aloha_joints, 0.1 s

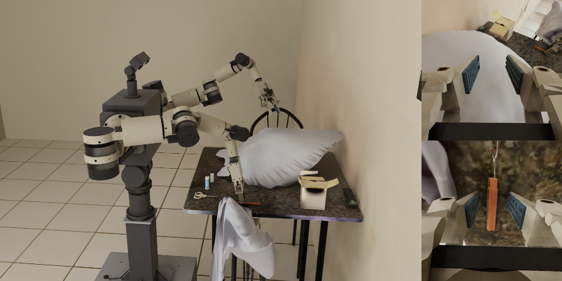R joints 2 110 118 30 -39 56 -140, 488 -112 27, 21 -1 -98, 2 100 -1, 35. L joints -17 72 -22 -37 -106 78 33, 630 296 303, 42 -64 -65, -84 -55 0, 36. Camera 514 -1715 876, -10 93 -34, 99 10 0
[-0.301, 1.249, -0.390, -0.647, -1.854, 1.366, 0.578, 0.47, 0.032, 1.921, 2.064, 0.519, -0.684, 0.982, -2.440, 0.46]

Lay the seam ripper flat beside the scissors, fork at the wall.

[-0.301, 1.249, -0.390, -0.647, -1.854, 1.366, 0.578, 0.48, 0.032, 1.920, 2.061, 0.527, -0.685, 0.976, -2.427, 0.47]
